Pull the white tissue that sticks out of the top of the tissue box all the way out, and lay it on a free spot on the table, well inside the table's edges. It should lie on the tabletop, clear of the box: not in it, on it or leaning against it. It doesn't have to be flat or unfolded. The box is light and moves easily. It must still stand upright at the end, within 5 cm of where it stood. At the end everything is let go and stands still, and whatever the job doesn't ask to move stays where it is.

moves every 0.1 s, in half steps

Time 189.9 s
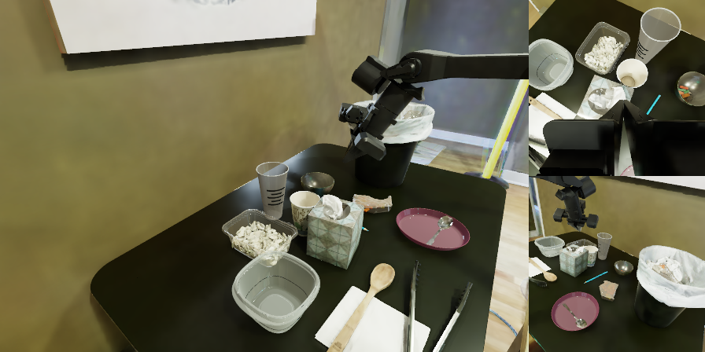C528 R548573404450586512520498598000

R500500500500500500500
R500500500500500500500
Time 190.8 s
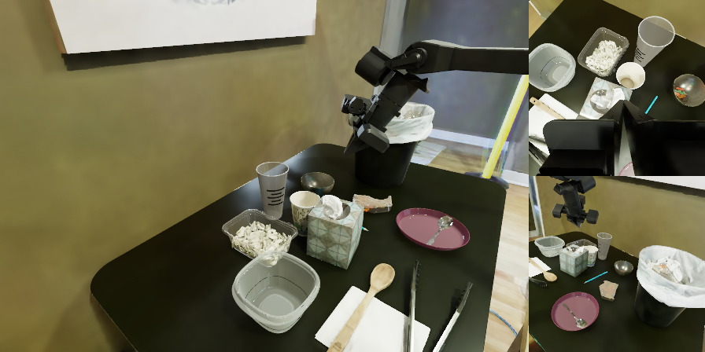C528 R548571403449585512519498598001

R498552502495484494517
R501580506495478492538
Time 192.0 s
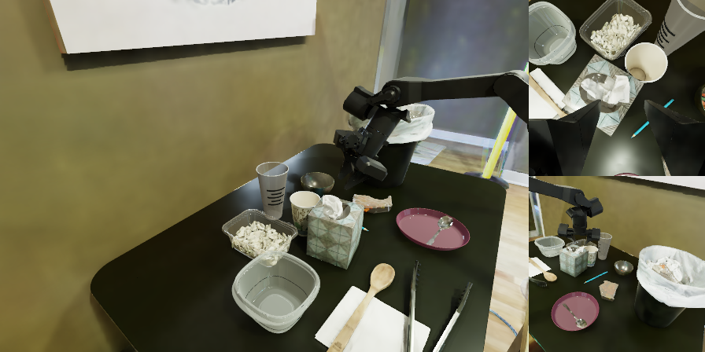C528 R549591405454589498499502600051

R490520501500502500500
R488524501
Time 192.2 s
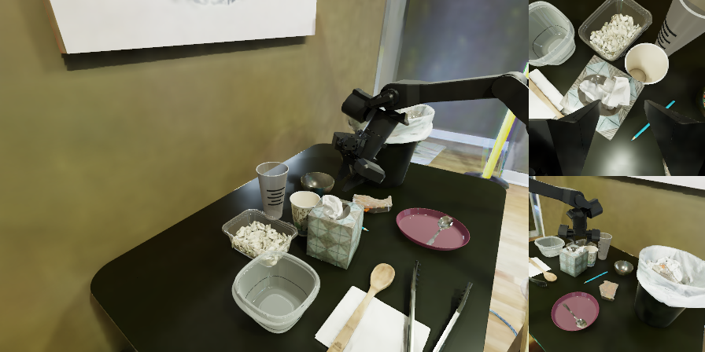C528 R548593405453588498499502600051

R490524501
R492520501
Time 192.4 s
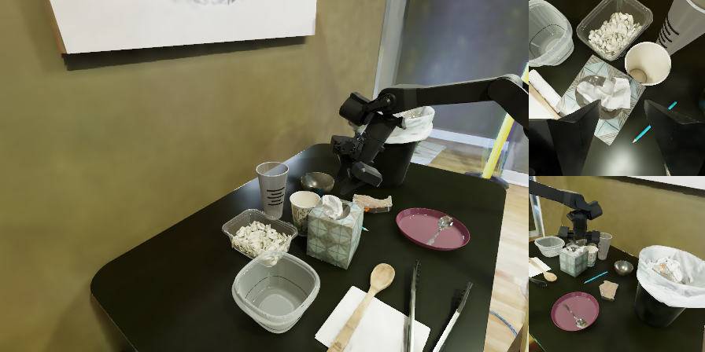C528 R547595405454589498499502600051

R492518499
R492516501500502500500
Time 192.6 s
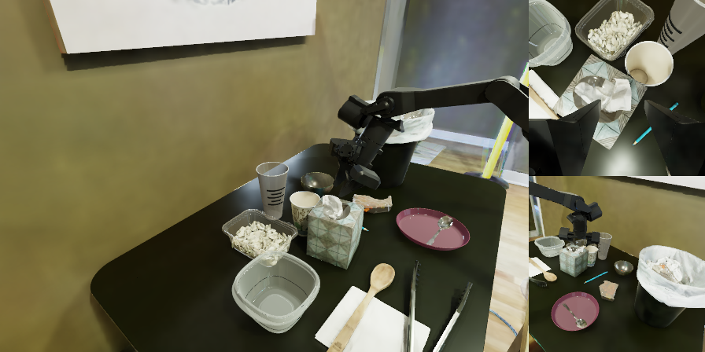C528 R546597405454589498499502600051

R492516501
R494514501
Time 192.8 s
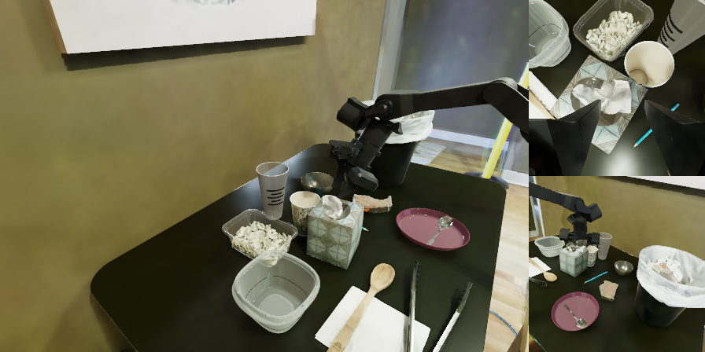C528 R545598405453588499500502600051

R496512498
R498510500500502498500
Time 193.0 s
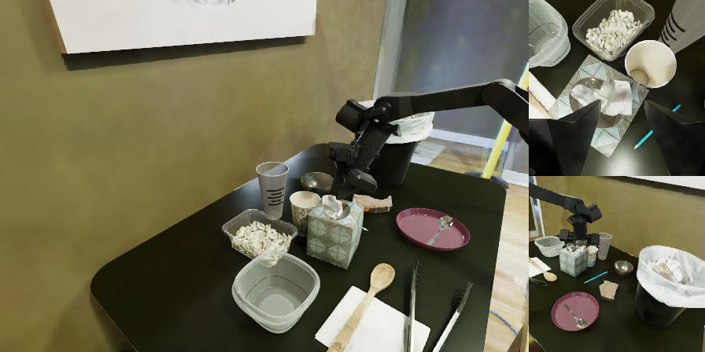C528 R545599405453588498500502600051

R496510500
R496510500
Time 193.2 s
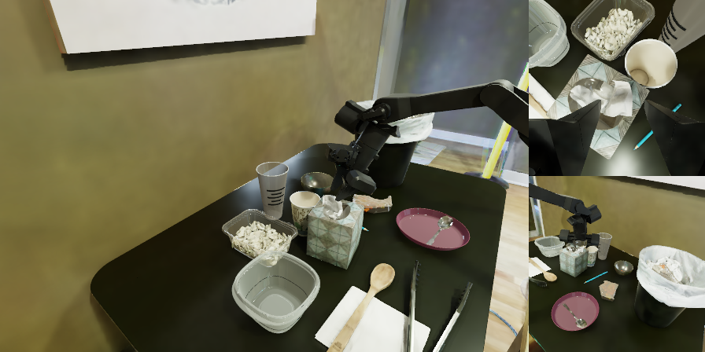C528 R544600405454589499501502600051

R496510500
R496510500
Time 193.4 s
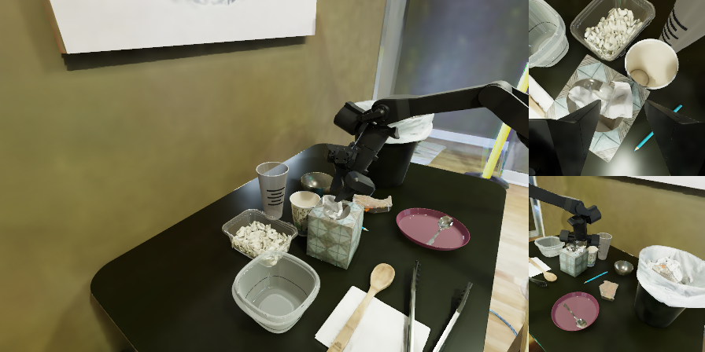C528 R544601405454589499501502600051

R496510500
R496512500
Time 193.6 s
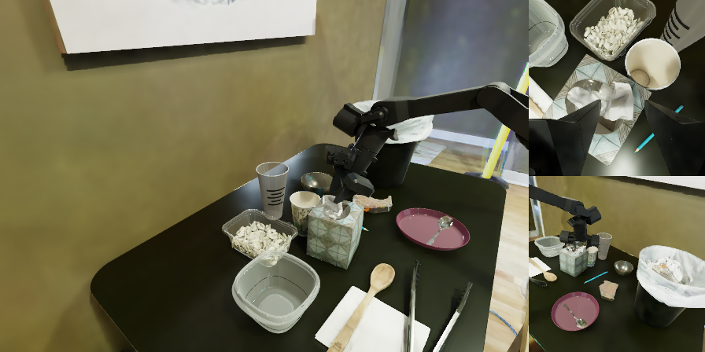C528 R544602405454589499501502600051

R496510500
R496510500
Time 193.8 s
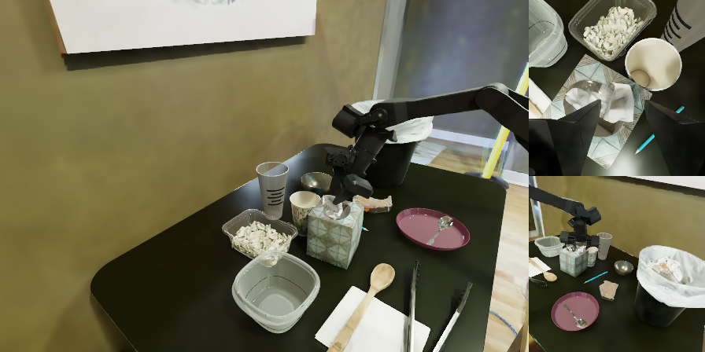C528 R543603405454589499501502600051

R496510500498502500500
R498510500
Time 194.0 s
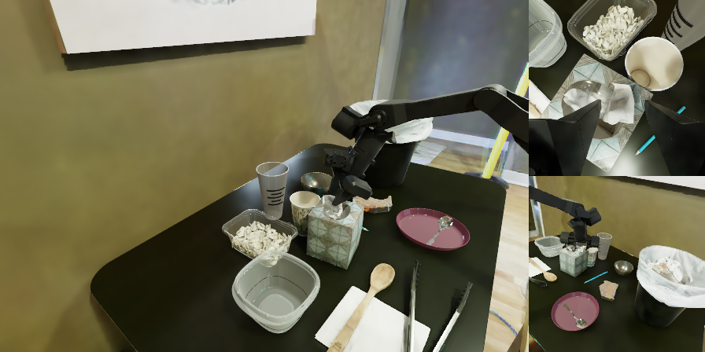C528 R543604405454589499502502600051

R498508500
R498504500500500500460
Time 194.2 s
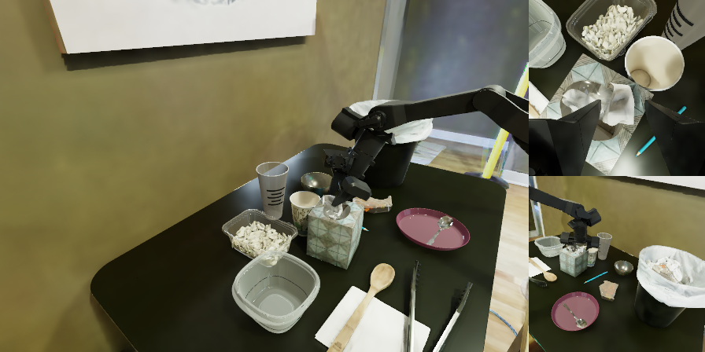C528 R543604405454589499502502600044

R498502500500500500460
R500504498500500498463
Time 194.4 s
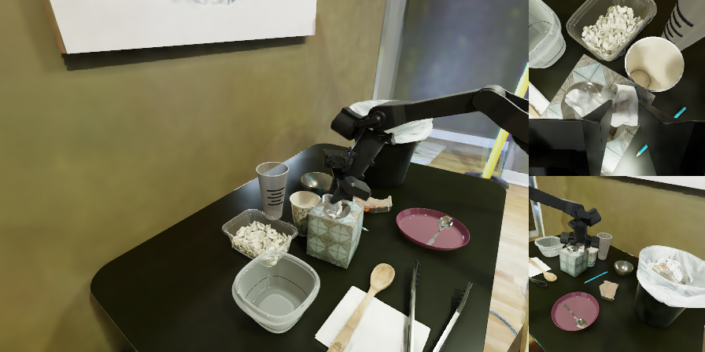C528 R542604405454589499502502600023

R500502500500500500477
R500502500500500500478
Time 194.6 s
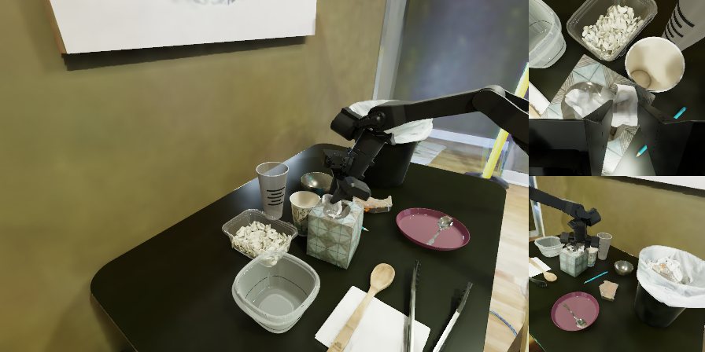C528 R542604405454589499502502600022

R502502500500500500479
R500500500500500500479
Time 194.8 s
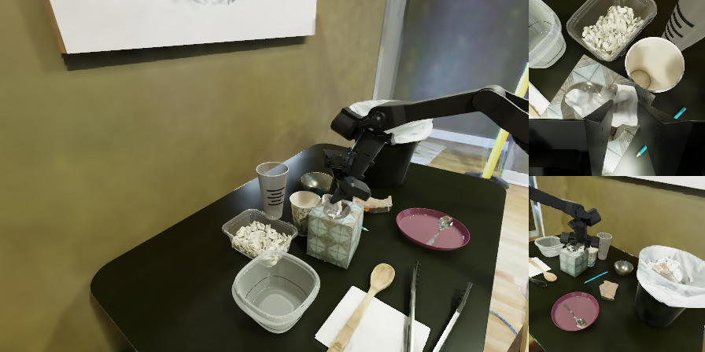C528 R542604405454589499502502600022

hold
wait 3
R504494498
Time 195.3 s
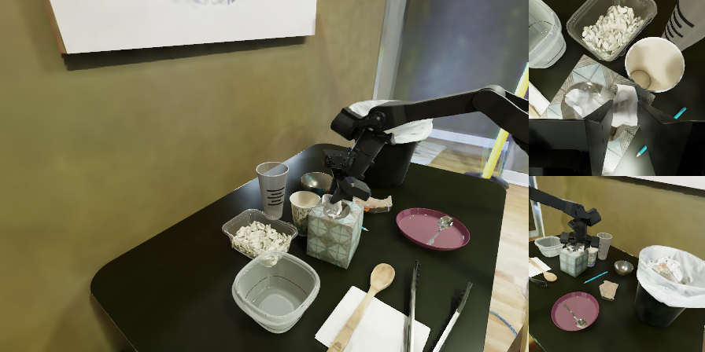C528 R542604405454589499502502600022

R506486497
R510468499
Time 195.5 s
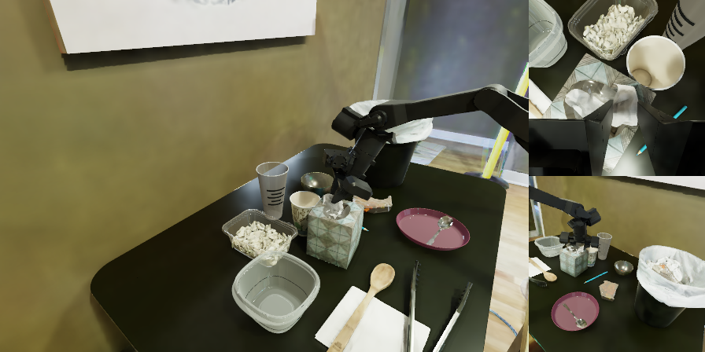C528 R543603404454589498502503600022

R510450501
R510430499505500506490
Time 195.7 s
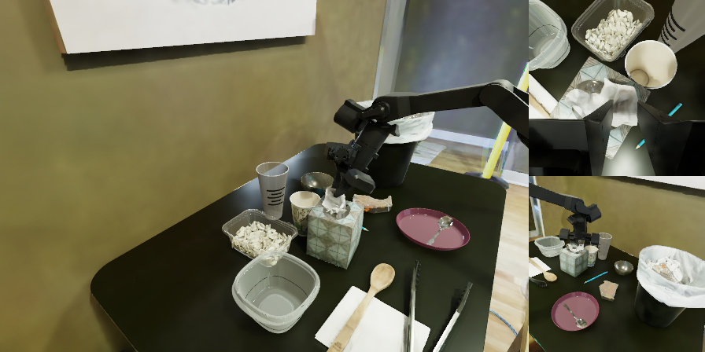C528 R544599405454589499502503600022

R508416495507500509490
R509402491509500511490
